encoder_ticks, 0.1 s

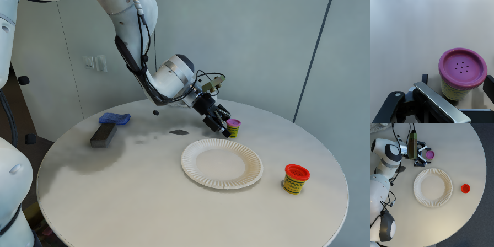R joints 2 24 -12 -112 -64 120 -52, 580 -276 20, -6 -82 -57, -100 7 0, 75. Camera -51 -359 339, 83 35 -43, 40 -92 2
2071,2325,1911,778,1325,3410,1451,75

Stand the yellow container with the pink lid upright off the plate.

2071,2321,1911,776,1325,3407,1448,74
